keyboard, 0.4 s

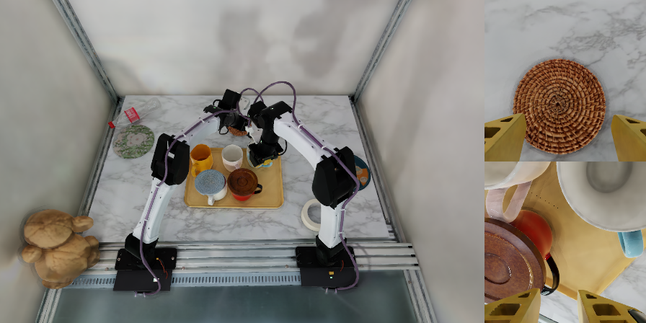R 69 810 483, -15 99 -9, 88 17 45, 26. L -7 880 742, 31 76 57, 87 1 -49, 59. Camera 951, 0 85 52, 100 0 0

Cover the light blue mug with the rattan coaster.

R> f1 s1 x1
